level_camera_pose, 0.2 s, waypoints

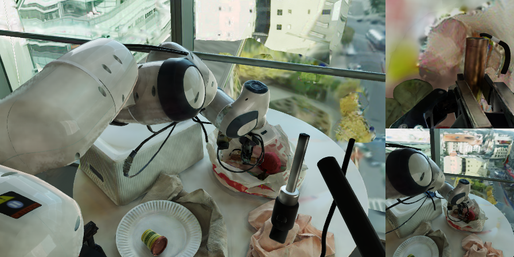R 194 692 893, 4 96 28, 22 -29 93, 27. Camera 714, 0 53 85, 100 0 0
R548673473504596528522471593027

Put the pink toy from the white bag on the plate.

R548654472504596528522472593000
